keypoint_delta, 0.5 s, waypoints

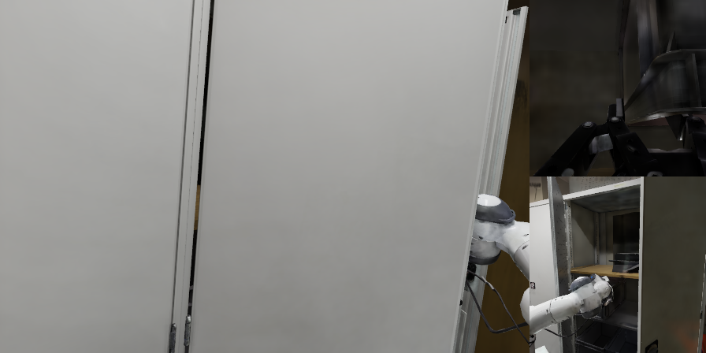R 27 364 1139, -71 56 43, -52 0 -86, 45. Camera 652, 1 9 100, 100 -9 0

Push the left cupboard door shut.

R528447495492501490500501495
